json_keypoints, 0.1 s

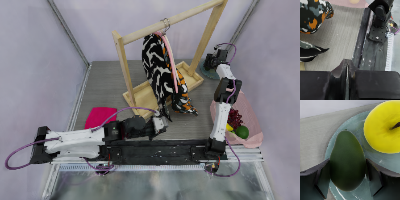R 669 -443 50, 82 -6 -58, -15 -98 -11, 59. L 83 -41 220, 22 -91 -36, -97 -23 0, 0. Camera -113 16 852, 50 2 -87, -1 -100 -2
{"right": {"points": [571.3, -435.7, 118.8, 675.1, -404.2, 54.0, 663.2, -481.9, 45.4]}, "left": {"points": [57.1, 67.7, 263.8, 73.3, -43.4, 220.2, 92.8, -38.8, 220.3]}}

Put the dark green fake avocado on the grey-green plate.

{"right": {"points": [571.4, -436.2, 123.9, 672.6, -423.3, 57.8, 667.3, -460.9, 53.4]}, "left": {"points": [57.3, 67.8, 263.7, 73.3, -43.3, 220.1, 92.8, -38.7, 220.2]}}
